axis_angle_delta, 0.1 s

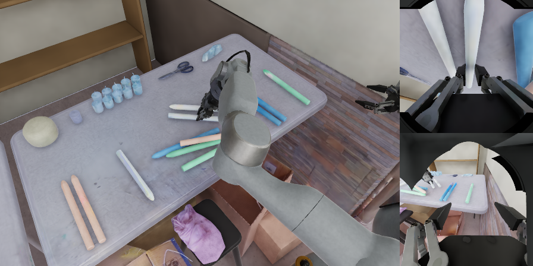R 416 -336 145, 93 25 -27, 26 -97 -2, 98. L 732 137 14, 39 23 -89, -77 62 -17, 21. Camera 125 513 834, 52 -33 -79, -54 -84 -1

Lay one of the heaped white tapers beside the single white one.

left position: -0.1 0.0 1.1; gripper: 0.0
